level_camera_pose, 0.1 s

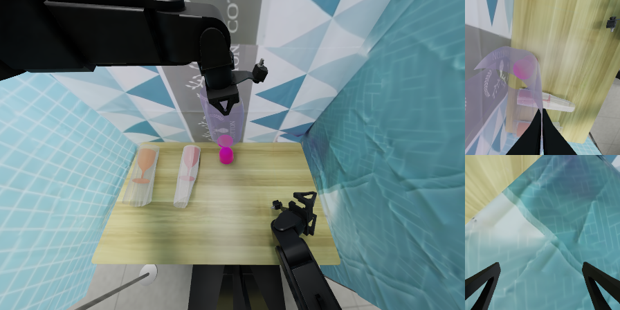R 294 503 78, 84 20 50, -21 -74 63, 99. L -19 257 290, 10 99 5, 18 3 -98, 1. Base. Camera 667, 0 87 50, 100 0 0
R573626270584520550479426563099 L495564323510599505518503402001 B500500500

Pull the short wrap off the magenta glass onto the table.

R573626270584520551479426563100 L503566319516599503518500402000
